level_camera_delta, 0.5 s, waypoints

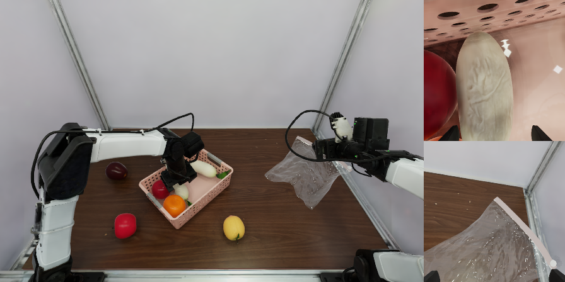R 402 444 534, 2 49 87, 99 -15 6, 95. L -116 597 482, -1 98 20, 83 -10 55, 65. Camera 651, 0 63 78, 100 0 0

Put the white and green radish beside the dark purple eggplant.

R500500500500500500500 L495522499497499503499
